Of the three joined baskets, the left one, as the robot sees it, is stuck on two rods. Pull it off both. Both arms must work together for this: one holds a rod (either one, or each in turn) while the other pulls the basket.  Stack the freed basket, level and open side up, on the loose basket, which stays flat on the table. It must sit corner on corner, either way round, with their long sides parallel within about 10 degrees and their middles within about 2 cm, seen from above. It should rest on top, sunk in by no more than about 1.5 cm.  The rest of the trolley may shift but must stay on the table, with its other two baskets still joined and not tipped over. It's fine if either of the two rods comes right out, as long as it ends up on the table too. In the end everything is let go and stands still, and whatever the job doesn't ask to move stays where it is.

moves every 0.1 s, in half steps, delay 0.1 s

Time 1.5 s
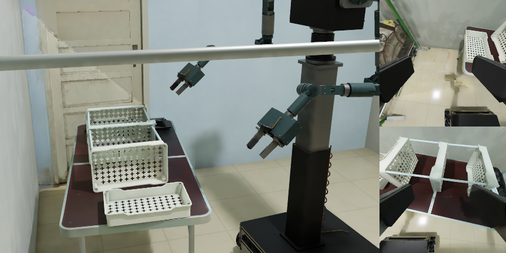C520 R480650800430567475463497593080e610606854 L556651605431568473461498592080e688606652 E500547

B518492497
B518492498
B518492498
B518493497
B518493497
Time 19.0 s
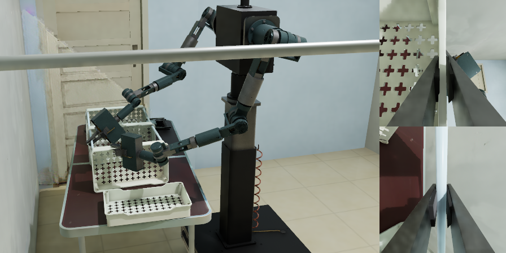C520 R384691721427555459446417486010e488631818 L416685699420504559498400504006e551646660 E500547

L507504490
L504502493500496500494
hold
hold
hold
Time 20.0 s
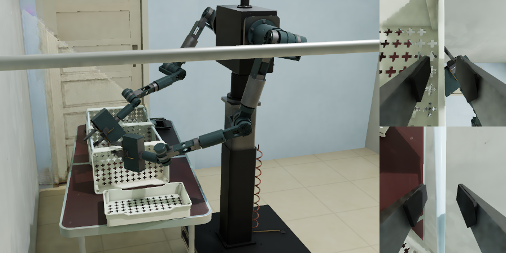C520 R384691722427555459446417486042e488631819 L417684697418504557499400504033e555647658 E500547

hold
hold
R514490508 L509500505500502500500
R529478516 L519500507500504500500
R552462529 L532504513501508498500
R570452540 L543504516501510498500
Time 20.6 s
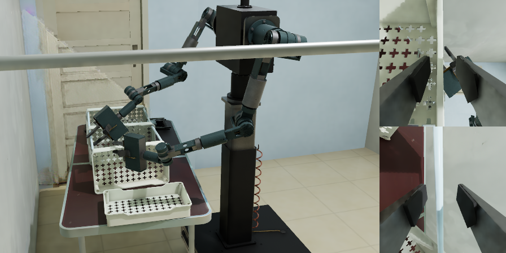C520 R390685725427555460445417486042e492636825 L420684699420504559498400504034e558648656 E500547

R590456542 L554504522500516500500
R603460542 L562504524500520500500e529508463
R613478534 L564504522499522498500e526504460
R617494527 L568506525499526498500
R620498524 L566506525501526498500
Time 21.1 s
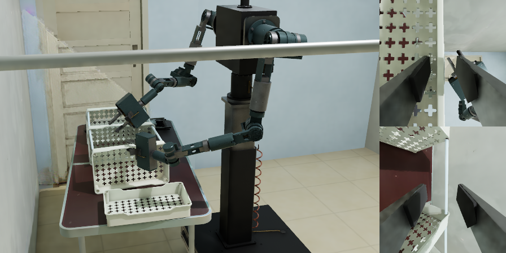C520 R418676735427555460446417486042e507647842 L437684705433504574498400504034e565650649 E500547

R622500524 L564504522501526498500
R622500524498500506500 L559504521498524499500
R620500524497498512500 L555504520498520499500
R619502521496498513500 L549502518501516498500
R617502521495498517500 L543504516501512498500e516506501
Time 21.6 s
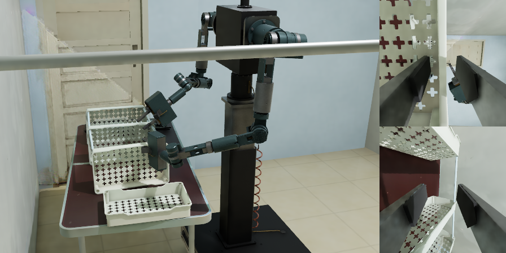C520 R449674742422547459453412488042e529652853 L453685711450505587498400505034e568650644 E500547

R603508519496498515500 L535502514500510500500e517506505
R586514518497498512500 L530502511500508500500
R560526517497498510500e532496532 L524502509
R539538515498498506500e514496525 L519502507500502500500
R508548508500500506500 L512502503
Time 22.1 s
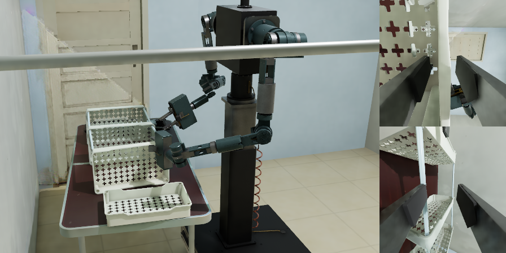C520 R468677747417535456465407491042e544652861 L461685715456505590498400505034e572650643 E500547

R487556503500500506500
R468548489
R452538480
R457522482
R467512484
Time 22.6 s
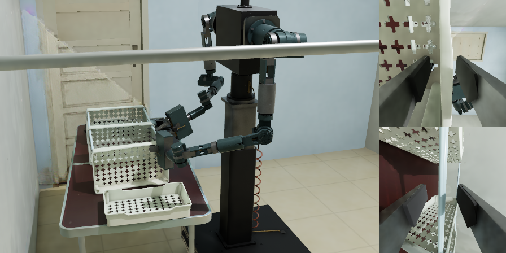C520 R461689744417533456468406490042e541652859 L461685715456505590498400505034e573651643 E500547

R482506491
R494502498
hold
hold
R500502500498500499484 L501502498502506501488
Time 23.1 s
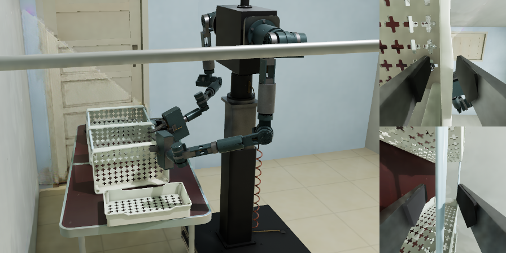C520 R458690743417533456468406490042e539652857 L461685715456505590498400505034e572650643 E500547

R502504501496500499484 L501502498502510501488
R502502501498500499469 L497500497500504500474
R500502500500500500472 L498500499500500500477
R500502500500500500491
R500500500500500500491
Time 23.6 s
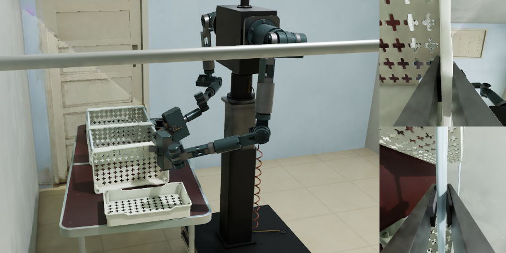C520 R459690742417533455467406492010e539652857 L461685714460504591499400504003e570650642 E500547

R500500500500500500491
L502500494
L503500488500502500497
L504500485
L504498478500504500497
L506498473
L504498470500502500497
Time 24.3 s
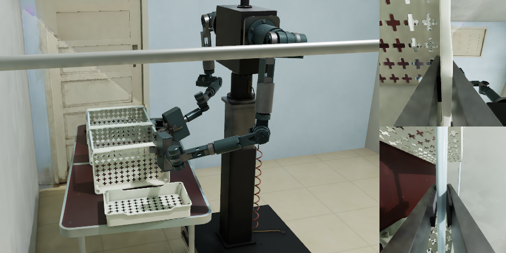C520 R459690742417533455467406492010e539652857 L463685710462504592499400504003e569649640 E500547

L505500476500504500497
L504500480
L501500488
L501500498
hold
